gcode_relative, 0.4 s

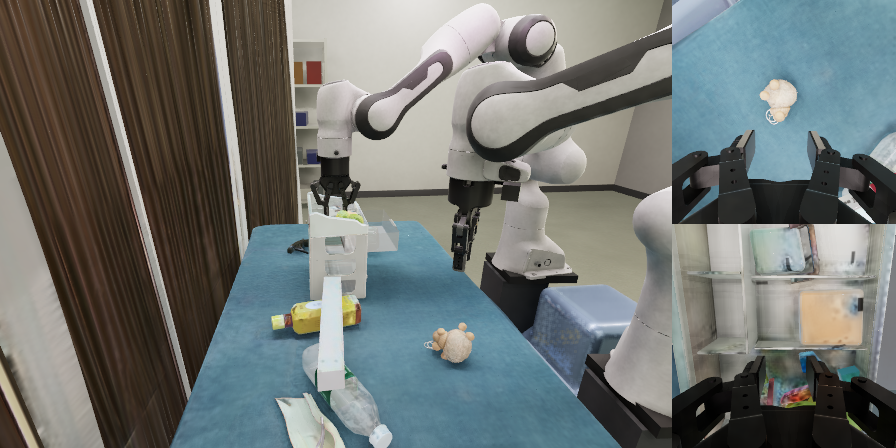R 573 -166 226, -1 0 -100, -100 -8 1, 35. L 337 145 236, 0 0 -100, 50 87 0, 45. Camera 582 743 521, -1 -94 -34, -100 1 -1

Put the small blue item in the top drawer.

T1 G91 G1 X-18.8 Y-1.7 Z9.7 A0.0 B0.0 C0.0 S34.9
T2 G91 G1 X0.0 Y0.0 Z0.0 A0.0 B0.0 C0.0 S44.9
